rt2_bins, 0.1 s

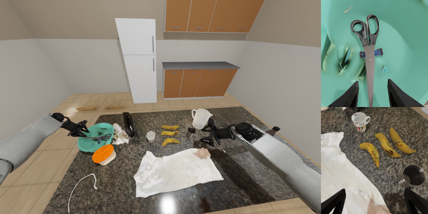R 474 -228 238, 37 64 -67, 86 -51 -1, 81. L 577 618 124, 5 -45 -89, -99 -12 1, 39. Base. Camera 154 59 743, 77 -3 -64, -3 -100 1

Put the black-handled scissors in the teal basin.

0 128 128 128 128 128 128 23 127 130 143 128 127 128 142 128 128 128
